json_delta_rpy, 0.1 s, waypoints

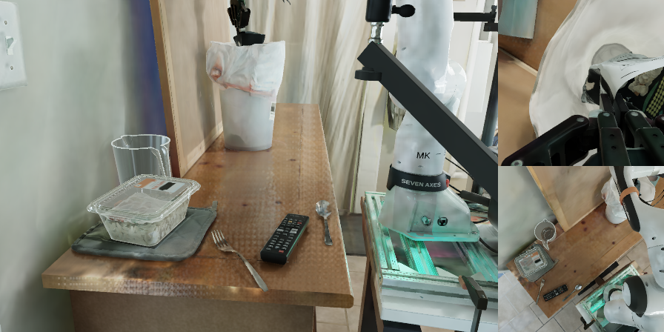R 498 -383 352, -9 -19 -98, -56 82 -10, 6. Camera 215 1003 356, 17 -94 -29, -98 -18 0

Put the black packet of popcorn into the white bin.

{"arm": {"position": {"x": -15.3, "y": 10.1, "z": -82.6}, "rotation": {"roll": -0.4, "pitch": -0.8, "yaw": 0.1}, "grip": 0.00}}
